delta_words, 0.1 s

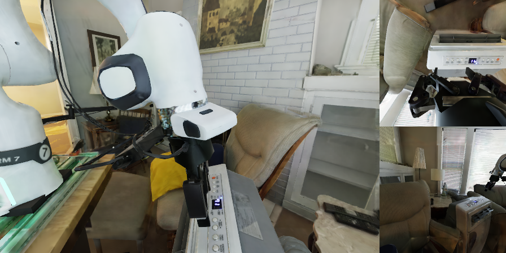R 34 245 256, 22 98 -3, 13 0 99, 88. Camera 600, 0 28 96, 100 -1 0

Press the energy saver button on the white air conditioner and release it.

R right 3 down 3 near 1 open 1
